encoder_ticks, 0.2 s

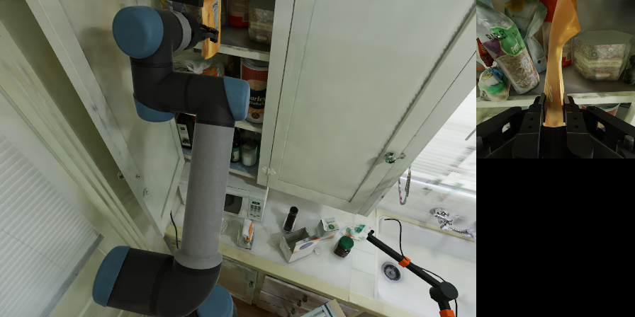R joints -213 -97 50 -112 -96 6, 170 463 1033, 58 72 -37, 76 -65 -7, 18. Camera -5 -200 1322, 25 60 -76, 93 -37 1
-372,942,2622,778,957,2122,18

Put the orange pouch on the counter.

-520,765,2858,769,1154,2033,0
